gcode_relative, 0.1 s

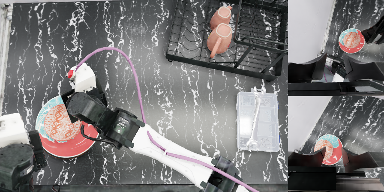R 331 228 192, 62 56 -55, 52 -82 -24, 60. L 181 344 302, 68 36 -64, 26 -93 -25, 60. Camera 123 39 1025, 25 0 -97, -1 -100 0

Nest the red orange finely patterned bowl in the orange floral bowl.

T1 G91 G1 X4.3 Y-4.8 Z2.4 A0.1 B-0.1 C-0.6 S59.7
T2 G91 G1 X0.0 Y0.0 Z0.0 A0.0 B0.0 C0.0 S60.5
